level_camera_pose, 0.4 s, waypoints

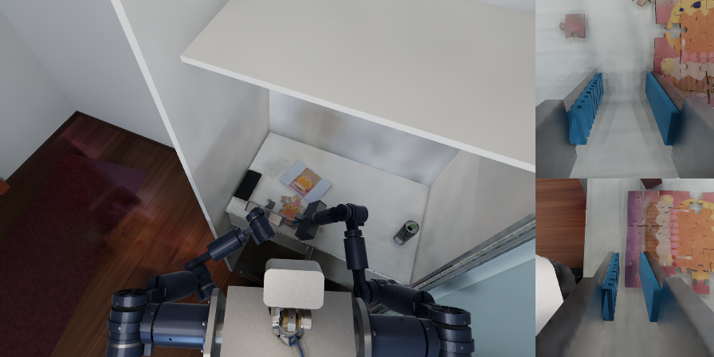R 103 1291 540, -52 83 20, 42 4 91, 16. L 9 1309 605, 22 87 44, 89 1 -46, 32. Camera 1326, -1 86 51, 100 1 0
R526823385448583520542504591016 L502827401522587544589501454032

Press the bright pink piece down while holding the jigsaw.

R525825386446582517540507592015
